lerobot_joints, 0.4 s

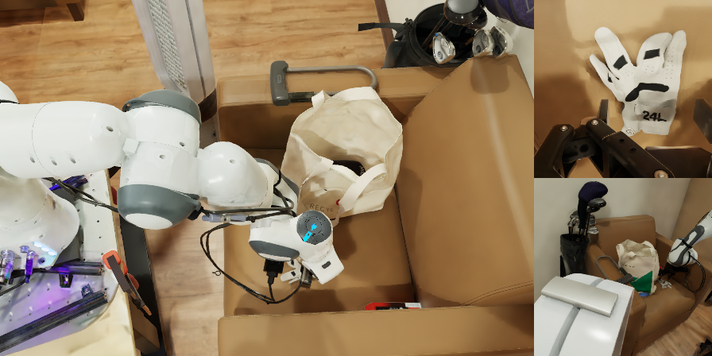R joints -23 72 5 -95 2 169 4, 565 -165 -182, 6 8 -99, 48 87 10, 78. Camera 360 -536 1112, 12 45 -89, 96 -28 -1
{"j1.pos": -23.2, "j2.pos": 72.0, "j3.pos": 5.5, "j4.pos": -95.4, "j5.pos": 1.6, "j6.pos": 168.7, "j7.pos": 4.5, "grip.pos": 89}

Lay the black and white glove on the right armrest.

{"j1.pos": -21.7, "j2.pos": 76.0, "j3.pos": 4.7, "j4.pos": -90.7, "j5.pos": 2.0, "j6.pos": 169.0, "j7.pos": 5.8, "grip.pos": 89}
